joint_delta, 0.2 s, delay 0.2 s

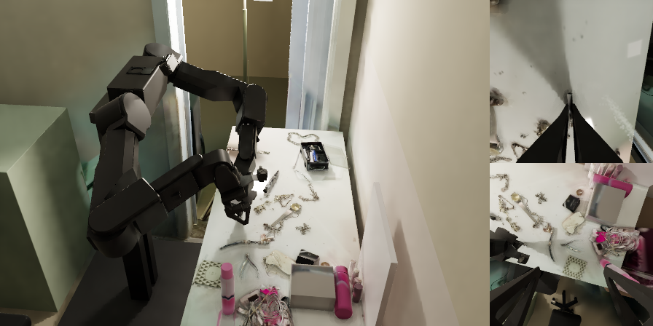R joints -32 69 29 -125 -70 -28 87, 358 -338 237, 32 9 -94, 25 -97 0, 99. L joints 69 1 -109 80 65 -18 -68, 326 -98 16, -2 1 -100, -95 30 2, 6. Camera 455 -1309 1062, -8 82 -56, 100 9 0

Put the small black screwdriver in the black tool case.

R500500500500500500500499 L543430513530500490504497
